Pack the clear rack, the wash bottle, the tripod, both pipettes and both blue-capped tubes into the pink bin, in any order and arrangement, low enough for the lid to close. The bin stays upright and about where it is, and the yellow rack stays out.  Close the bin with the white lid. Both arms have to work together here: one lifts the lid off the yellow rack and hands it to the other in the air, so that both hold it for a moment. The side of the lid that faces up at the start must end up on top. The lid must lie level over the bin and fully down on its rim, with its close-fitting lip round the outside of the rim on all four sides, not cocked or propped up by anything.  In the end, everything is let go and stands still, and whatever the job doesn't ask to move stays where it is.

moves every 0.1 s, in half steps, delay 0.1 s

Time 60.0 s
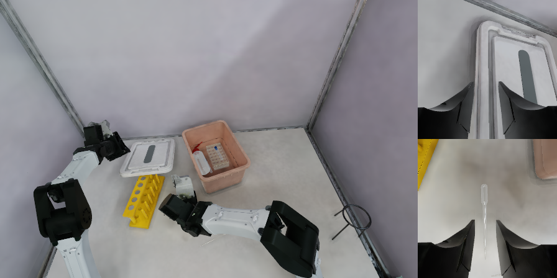C547 R478698346477566572596502528030 L405687409505564577590464525035

R483578521
R497576510498496494500
R506564504496498492500
R506540504496498494500
R504526506
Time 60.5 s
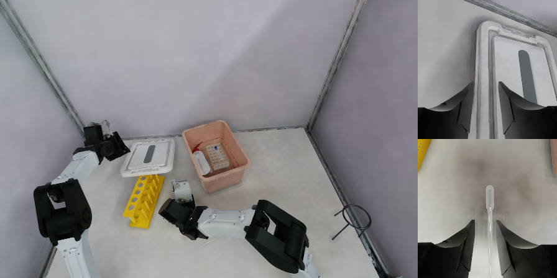C547 R475707347477566572596502529030 L405687409505564577590464525035

R504520506
R504522504
R506522504
R506522504
R506522504
R504518502
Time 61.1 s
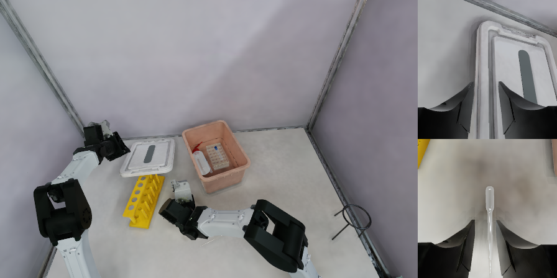C547 R475708348477566572596502529030 L405687409505564577590464525035

R502512498
R498504496
hold
hold
hold
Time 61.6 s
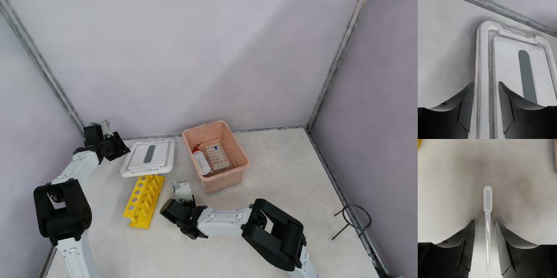C547 R476710348478567571596501529030 L405687409505564577590464525035

R500500498500498500469
R500500498500500500469
R502502498500500500480
R502500498500500500494
R502500498500500500494
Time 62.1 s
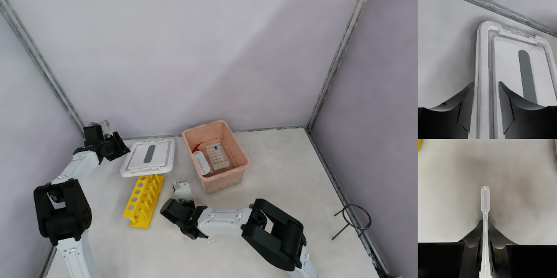C547 R476710348477567571595501530006 L405687409505564577590464525035

R502502498498500498494
R514490499493496490494
R526480500489494483494
R527438520489492481494
R525394543489492481494
R518352565493492486494
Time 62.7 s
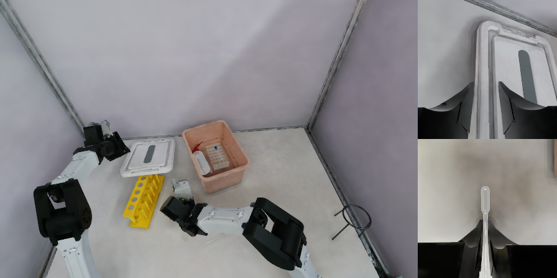C547 R477709349479571568595497532006 L405687409505564577590464525035

R505320578498492496494
R507316580500490498494
R512324575498488498494
R521344589500486500494
R528370605500486500494
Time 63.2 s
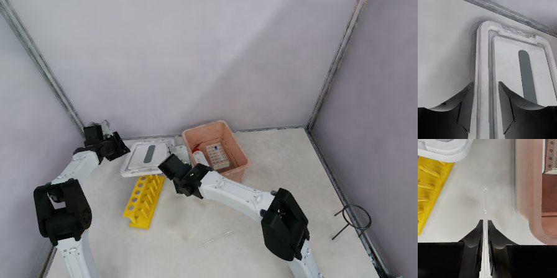C547 R476676366475570568594499535006 L405687409505564577590464525035

R547412625504486502494
R558434643510488503494
R572480644512490505494
R571502646514492507494
R562542629512492505494
